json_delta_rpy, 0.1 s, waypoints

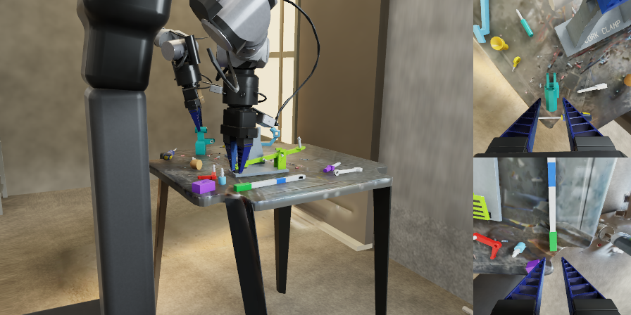R 204 -210 61, 0 -2 -100, 16 -99 2, 32. L 266 261 96, 23 -12 -97, -47 -88 0, 44. Camera -218 -1180 325, 39 90 -22, 92 -40 0

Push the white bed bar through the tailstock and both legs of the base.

{"right": {"position": {"x": -0.7, "y": 0.2, "z": 0.1}, "rotation": {"roll": -0.1, "pitch": 0.2, "yaw": 0.0}, "grip": 0.32}, "left": {"position": {"x": 1.2, "y": -0.5, "z": -5.6}, "rotation": {"roll": 0.2, "pitch": 0.4, "yaw": 0.0}, "grip": 0.44}}
